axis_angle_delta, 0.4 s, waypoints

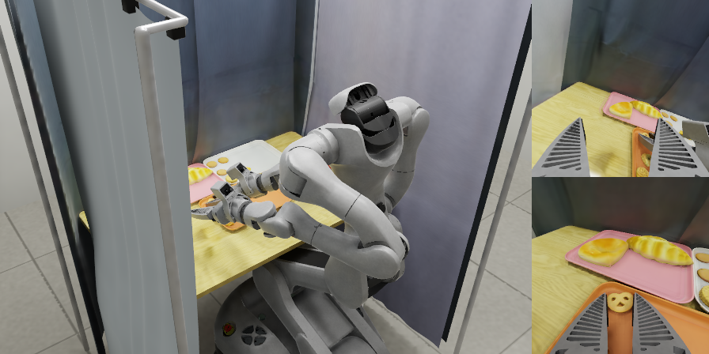R 520 126 20, 74 35 -57, 43 -90 0, 42. L 360 264 184, 94 1 -34, 12 -94 31, 119. Camera -851 1013 1235, 64 -53 -56, -64 -77 0

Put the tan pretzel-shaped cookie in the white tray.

right position: 0.3 -0.5 2.0; rotation: 0.79 0.14 0.60 0.1; gripper: 3.9
left gripper: 11.9
